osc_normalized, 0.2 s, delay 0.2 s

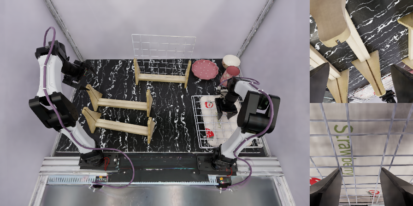R 256 -377 34, -5 0 -100, 5 -100 0, 48. L 356 363 215, 29 -16 -94, 87 -38 33, 82. Camera -142 -5 854, 51 3 -86, 4 -100 -1

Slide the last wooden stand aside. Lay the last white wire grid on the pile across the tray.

[-0.002, -0.003, 0.002, 0.000, 0.000, 0.000, -0.39, 0.000, 0.000, 0.000, 0.000, 0.000, 0.000, -0.87]
